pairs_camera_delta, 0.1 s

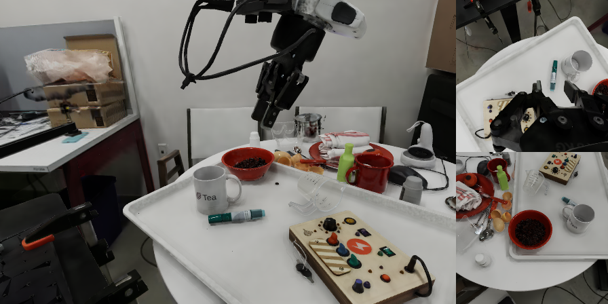R 60 -58 466, -37 87 32, -22 -42 88, 41. Camera 396, -7 -92 -39

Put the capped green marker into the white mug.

position x=+23 y=+25 z=+44 rotation rx=-1.1 ry=+3.1 rz=+2.0 grip=-1
